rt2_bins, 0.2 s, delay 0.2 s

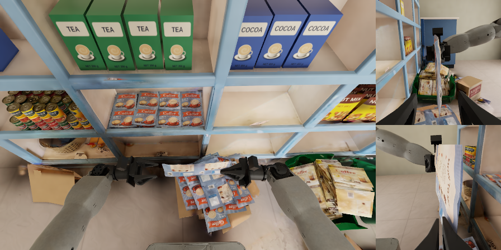R 405 -93 141, 3 100 1, 100 -3 -3, 4. L 408 171 152, -1 -99 17, -100 1 -1, 45. Base. Camera 159 58 833, 56 -2 -83, -1 -100 2

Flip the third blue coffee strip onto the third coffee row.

0 128 128 128 128 128 128 255 128 128 128 128 128 128 124 128 128 128
